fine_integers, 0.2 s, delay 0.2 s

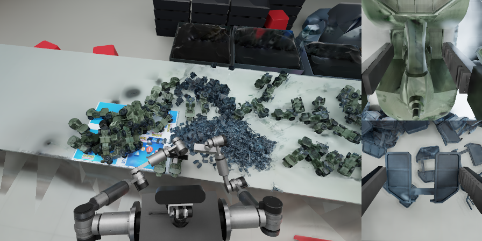R 457 -194 126, 26 -5 -96, -18 -98 0, 63. L 427 5 68, 0 1 -100, 18 98 1, 44. Camera -105 9 1384, 55 -3 -83, -4 -100 1
45673,-19437,12622,30742,-2714,4102,6306,42715,498,6839,2863,31249,126,4419

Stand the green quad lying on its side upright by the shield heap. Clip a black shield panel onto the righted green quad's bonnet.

45442,-19312,12480,30722,-2758,4189,2282,43562,3827,12214,2763,30960,-4,4384
